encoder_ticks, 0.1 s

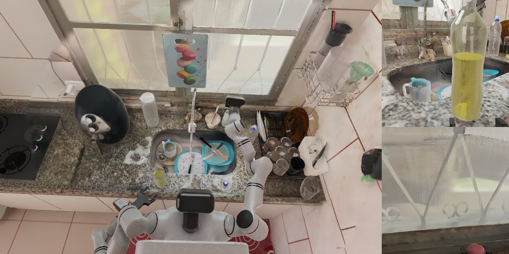R joints 75 85 -106 -47 -152 -53 220, 707 -228 239, 88 -9 -47, -10 -100 0, 28. L joints 54 -94 96 102 47 60 -64, 196 226 42, 77 -57 -31, -59 -81 1, 63. Camera -151 10 1281, 54 0 -84, 4 -100 2
2896,3019,842,1514,319,1444,4555,28,2661,979,3140,3207,2580,2727,1320,63

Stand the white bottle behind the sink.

2896,3019,842,1515,319,1444,4555,19,2661,979,3140,3207,2580,2727,1320,64
